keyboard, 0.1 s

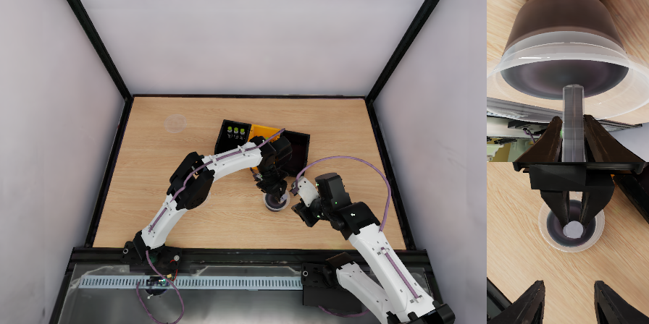R 180 809 298, -38 83 41, 73 -1 69, 37. L 134 894 361, 39 82 -42, 77 -4 64, 15. Camera 968, 0 87 49, 100 0 0

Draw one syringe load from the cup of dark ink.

R> x1 L> x15
